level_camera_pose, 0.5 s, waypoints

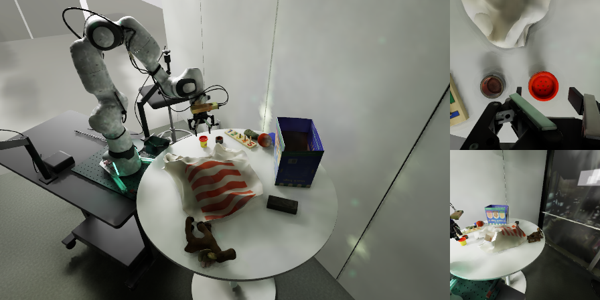R -122 780 1141, 9 97 -24, -94 0 -34, 72. Camera 857, 0 62 79, 100 0 0
R469695535509597476406500466072

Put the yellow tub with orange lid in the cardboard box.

R470701534509596475406500466073
